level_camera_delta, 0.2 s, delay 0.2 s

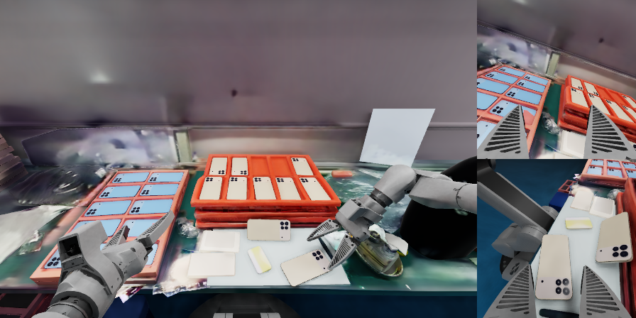R 272 609 372, -63 74 -22, -34 -1 94, 94. L -238 415 335, -1 36 93, 95 -30 12, 119. Base. Camera 676, 0 54 84, 100 0 0

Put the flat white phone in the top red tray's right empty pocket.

R471523488500500500499 L500500500500500500499 B500500500
